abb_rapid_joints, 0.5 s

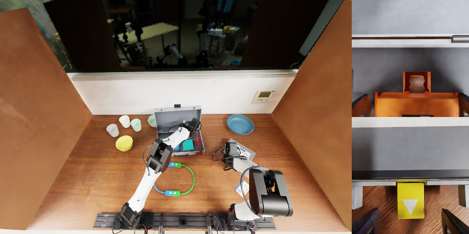R joints -3 88 37 -15 19 35, 308 -321 31, 37 -35 -86, -68 -74 0, 53. L joints -36 144 124 -46 -19 -36, 505 -34 35, 48 6 -87, 9 -100 -1, 74. Camera -75 20 878, 68 2 -74, 1 -100 -2
T_ROB_R: MoveAbsJ [-3.5,87.6,37.2,-14.7,19.1,35.0], vmax, fine, tool0;
T_ROB_R: g_MoveTo 52.8;
T_ROB_L: MoveAbsJ [-35.7,144.3,124.4,-46.5,-19.2,-35.9], vmax, fine, tool0;
T_ROB_L: g_MoveTo 74.2;

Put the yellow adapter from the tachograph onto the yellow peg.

T_ROB_R: MoveAbsJ [-4.4,90.2,36.4,-11.5,18.0,32.9], vmax, fine, tool0;
T_ROB_R: g_MoveTo 51.6;
T_ROB_L: g_MoveTo 73.6;
